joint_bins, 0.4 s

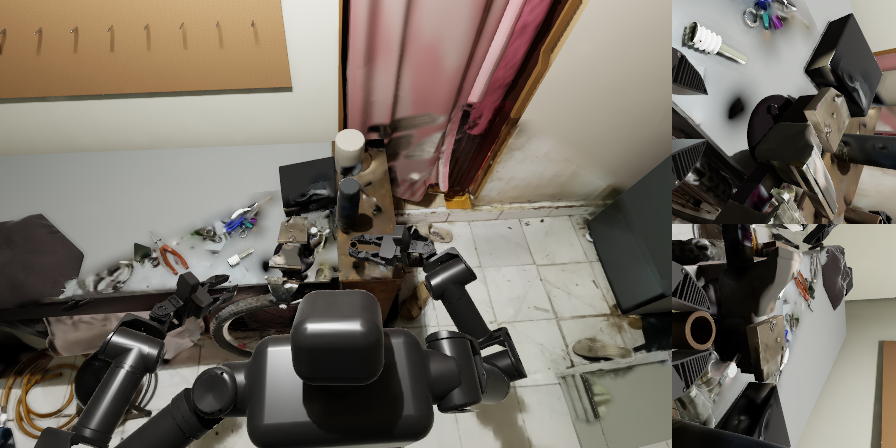R joints -3 -37 8 -125 -23 33 51, 420 -72 138, 31 90 -31, 95 -33 0, 30. L joints 75 54 58 -137 48 18 -30, 324 312 117, 59 -58 -56, -71 -70 -3, 36. Camera -81 7 1175, 49 -2 -87, -5 -100 0

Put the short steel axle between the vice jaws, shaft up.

134 130 127 141 134 113 131 0 124 147 137 144 132 140 118 119
